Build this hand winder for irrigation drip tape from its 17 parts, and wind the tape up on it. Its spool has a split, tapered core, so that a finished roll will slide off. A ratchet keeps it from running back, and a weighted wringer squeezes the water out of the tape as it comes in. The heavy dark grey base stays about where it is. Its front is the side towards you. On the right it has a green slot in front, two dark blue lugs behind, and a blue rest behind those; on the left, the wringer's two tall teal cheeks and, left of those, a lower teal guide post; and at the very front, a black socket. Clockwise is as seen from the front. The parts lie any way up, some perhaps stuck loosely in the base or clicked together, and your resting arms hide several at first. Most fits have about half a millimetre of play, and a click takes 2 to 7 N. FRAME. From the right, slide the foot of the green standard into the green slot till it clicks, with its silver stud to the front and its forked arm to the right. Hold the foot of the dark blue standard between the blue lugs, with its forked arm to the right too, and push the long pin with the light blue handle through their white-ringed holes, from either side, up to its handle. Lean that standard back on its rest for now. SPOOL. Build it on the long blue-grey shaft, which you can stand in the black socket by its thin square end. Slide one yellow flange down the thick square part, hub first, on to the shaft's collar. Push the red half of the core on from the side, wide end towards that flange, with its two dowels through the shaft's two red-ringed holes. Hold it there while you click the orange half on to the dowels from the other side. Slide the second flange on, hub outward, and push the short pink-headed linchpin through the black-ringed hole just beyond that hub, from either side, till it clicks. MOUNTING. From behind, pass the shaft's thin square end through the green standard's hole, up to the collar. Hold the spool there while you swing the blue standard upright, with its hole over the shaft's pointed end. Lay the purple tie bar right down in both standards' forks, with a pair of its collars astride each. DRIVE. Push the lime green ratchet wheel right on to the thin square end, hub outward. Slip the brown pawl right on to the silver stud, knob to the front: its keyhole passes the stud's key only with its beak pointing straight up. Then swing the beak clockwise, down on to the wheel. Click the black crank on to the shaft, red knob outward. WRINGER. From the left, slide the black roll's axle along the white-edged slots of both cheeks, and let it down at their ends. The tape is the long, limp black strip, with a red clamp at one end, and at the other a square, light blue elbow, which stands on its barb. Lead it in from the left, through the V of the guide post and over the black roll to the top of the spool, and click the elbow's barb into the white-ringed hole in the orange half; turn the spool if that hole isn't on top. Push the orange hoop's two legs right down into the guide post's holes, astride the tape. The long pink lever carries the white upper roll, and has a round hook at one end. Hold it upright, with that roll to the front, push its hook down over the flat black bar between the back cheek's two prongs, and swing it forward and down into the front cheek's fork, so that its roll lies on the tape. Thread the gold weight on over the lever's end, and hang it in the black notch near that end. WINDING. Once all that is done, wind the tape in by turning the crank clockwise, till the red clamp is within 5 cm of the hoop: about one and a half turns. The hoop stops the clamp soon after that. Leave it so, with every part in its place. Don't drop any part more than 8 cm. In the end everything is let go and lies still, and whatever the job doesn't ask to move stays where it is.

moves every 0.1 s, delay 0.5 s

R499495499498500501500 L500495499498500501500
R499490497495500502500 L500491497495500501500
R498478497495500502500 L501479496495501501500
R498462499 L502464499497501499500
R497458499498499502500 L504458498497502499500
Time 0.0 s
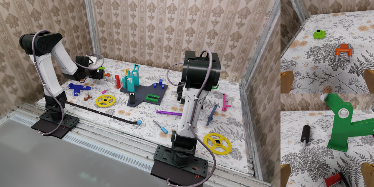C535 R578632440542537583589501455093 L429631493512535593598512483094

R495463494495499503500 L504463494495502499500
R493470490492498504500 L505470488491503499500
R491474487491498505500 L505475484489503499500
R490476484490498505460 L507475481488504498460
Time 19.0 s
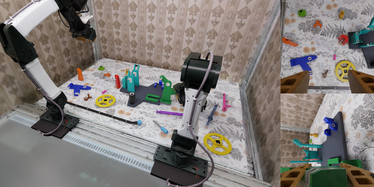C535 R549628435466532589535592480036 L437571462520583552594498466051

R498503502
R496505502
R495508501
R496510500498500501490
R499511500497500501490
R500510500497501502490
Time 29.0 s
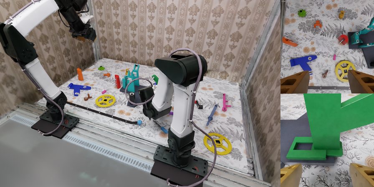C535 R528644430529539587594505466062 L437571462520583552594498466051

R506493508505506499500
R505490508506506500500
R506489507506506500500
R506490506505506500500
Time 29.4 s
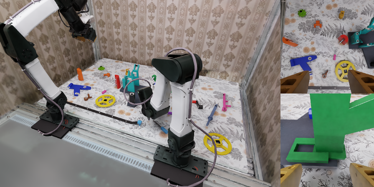C535 R528645432530538588594502467062 L437571462520583552594498466051

R506490506505505501500
R506490506505505501500
R505491505505505501500
R504494503504504500500
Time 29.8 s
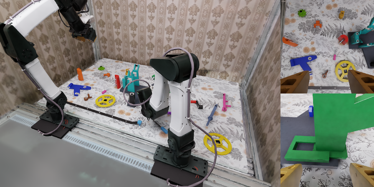C535 R528646432531538587594500467062 L437571462520583552594498466051

R502497501502502500500
hold
hold
hold
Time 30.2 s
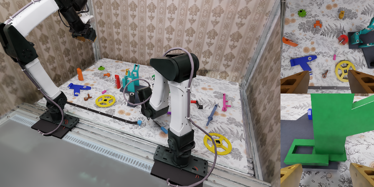C535 R528645433532536588594501465062 L437571462520583552594498466051

R499500503
R499500506501499501500
R499500508
R499502509
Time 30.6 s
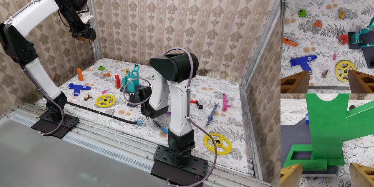C535 R529643434535533587593501462062 L437571462520583552594498466051

R499503509
R498503507
R498504507499497501500
R497504508499497501500
R496504507499497501500
R496504508499497501500
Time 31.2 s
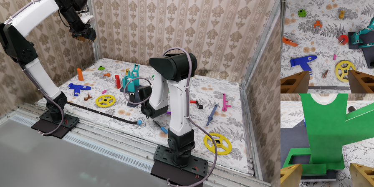C535 R530643436537532587592503461062 L437571462520583552594498466051

R497505508499497500500
R497505507499497500500
R498505507499497500500
R498504508499496501500
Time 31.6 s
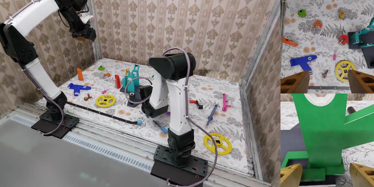C535 R531644438537532587591503460062 L437571462520583552594498466051

R497503508499496501500
R498505507498497500500
R498507505497498500500
R500509504497499499500
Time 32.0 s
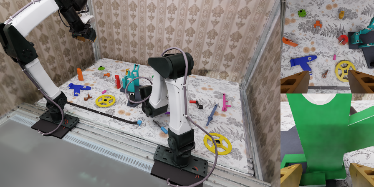C535 R532645439538532587591503459062 L437571462520583552594498466051

R500508503497498499500
R496508502497498500500
R493505503498497500500
R489504504498497500500
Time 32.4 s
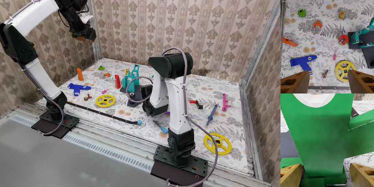C535 R533645441539532587591503458062 L437571462520583552594498466051

R488506504497497500500
R488506503497497500500
R487508501496497499500
R486510499495497499500
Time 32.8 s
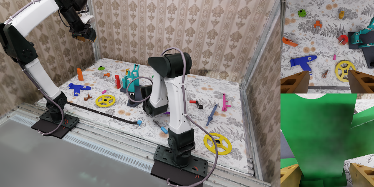C535 R534646442540532586590503457062 L437571462520583552594498466051

R486510499495497499500
R485510500496497499500
R485510500496498500500
R488510498496498500500
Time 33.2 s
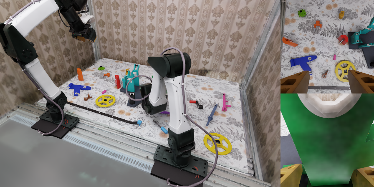C535 R532645445539531587590504458062 L437571462520583552594498466051

R489509498496498500500
R491509497496498499500
R490509498496498499500
R489509498496498499500
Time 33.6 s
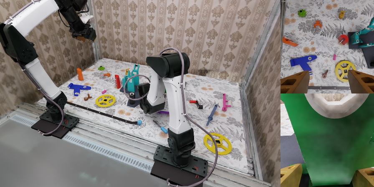C535 R530645446539531587591504458062 L437571462520583552594498466051

R488509498496498499500
R488509498496498500500
R489509498496498500500
R489509498496498500500
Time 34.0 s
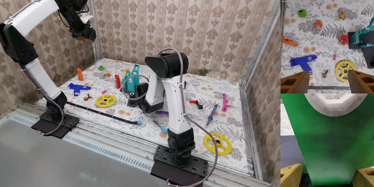C535 R528645446539531587591504458062 L437571462520583552594498466051

R487509499496497500500
R485509499496496500500
R484509499496496500500
R482509500496495501500
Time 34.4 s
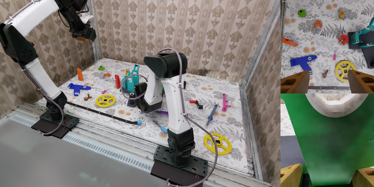C535 R527645447539531587591504458062 L437571462520583552594498466051

R481509500496495501500
R479508501496494502500
R477508501497494502500
R476508501497493502500
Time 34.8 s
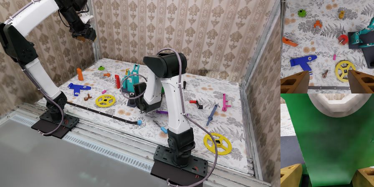C535 R527645447541531586590502456062 L437571462520583552594498466051

R478509501497493502500
R482509500496495502500
R482509501496494502500
R480508501497494502500
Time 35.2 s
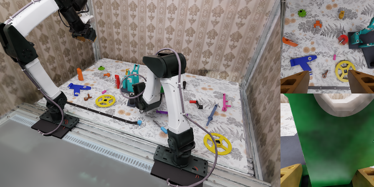C535 R526645447543531585589501455062 L437571462520583552594498466051

R480508500497493502500
R480508500497493503500
R480508500497492503500
R479508500497492503500
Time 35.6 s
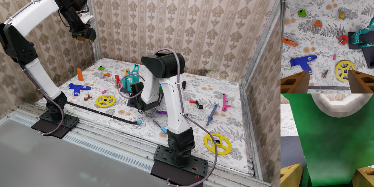C535 R524645448542530585589502455062 L437571462520583552594498466051

R480508500497492503500
R480508500497492503500
R481507500497493503500
R481507500497493503500
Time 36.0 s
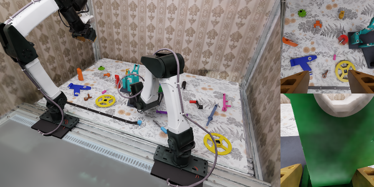C535 R524645448543530585589501454062 L437571462520583552594498466051

R481507500497493503500
R481507500497492503500
R481507500497492503500
R481507500497492503500
R484504500498492504500
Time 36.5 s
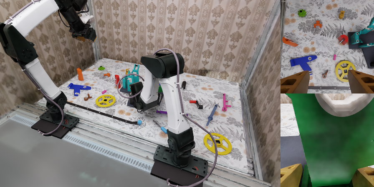C535 R524645448544530585589501454063 L437571462520583552594498466051

R486500499500492504500
R489500498500492504500
R491501497499492504500
R493501495499492504500
R496500494499492504500
R502502492498494502500
R509501490498498501500
R506494482
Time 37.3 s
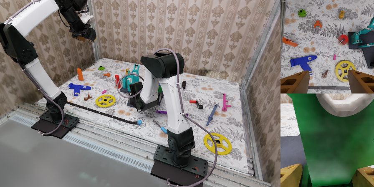C535 R524645448544530585589501454063 L437571462520583552594498466051

R503491473498500500500
R500489465497501498500 L500500498
R500488461497502497500 L500499495499501500500
R499488459497501496500 L507497491501506498500
